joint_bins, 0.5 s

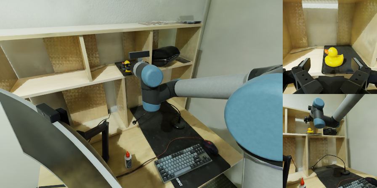R joints -175 -71 98 -197 -103 2, 730 141 595, 97 -14 -17, -14 -99 0, 85. Camera 76 436 857, 74 -40 -54, -48 -88 0

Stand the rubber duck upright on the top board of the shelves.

124 149 107 128 130 128 216
